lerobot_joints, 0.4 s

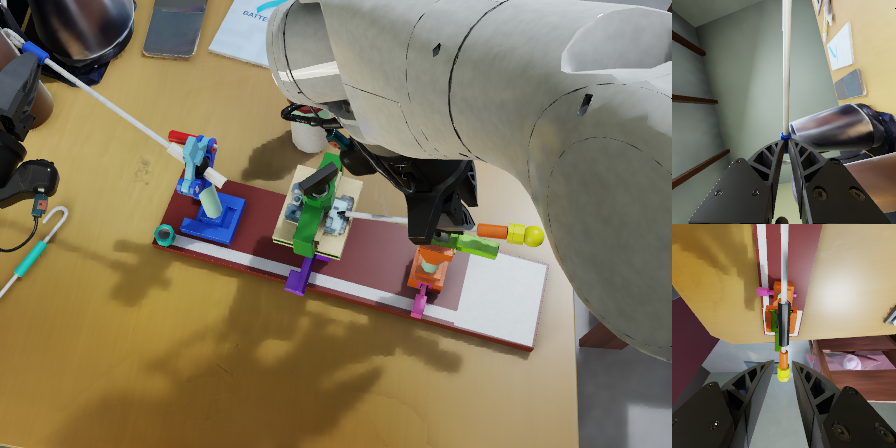R joints 35 -112 -66 -74 82 52 61, 399 -59 202, -7 -48 -87, 99 -12 -1, 22. L joints 57 -12 -14 -86 22 9 47, 520 413 208, 98 -20 7, 11 24 -96, 13. Camera 92 42 834, 40 4 -91, 11 -99 0
{"right_j1.pos": 34.7, "right_j2.pos": -112.0, "right_j3.pos": -66.4, "right_j4.pos": -74.4, "right_j5.pos": 82.5, "right_j6.pos": 51.9, "right_j7.pos": 61.3, "right_grip.pos": 24, "left_j1.pos": 57.1, "left_j2.pos": -12.2, "left_j3.pos": -13.7, "left_j4.pos": -85.7, "left_j5.pos": 21.5, "left_j6.pos": 9.5, "left_j7.pos": 46.7, "left_grip.pos": 14}

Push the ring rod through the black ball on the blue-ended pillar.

{"right_j1.pos": 34.7, "right_j2.pos": -112.0, "right_j3.pos": -66.4, "right_j4.pos": -74.4, "right_j5.pos": 82.5, "right_j6.pos": 51.9, "right_j7.pos": 61.3, "right_grip.pos": 24, "left_j1.pos": 57.6, "left_j2.pos": -12.1, "left_j3.pos": -13.3, "left_j4.pos": -87.5, "left_j5.pos": 21.5, "left_j6.pos": 11.3, "left_j7.pos": 46.9, "left_grip.pos": 0}
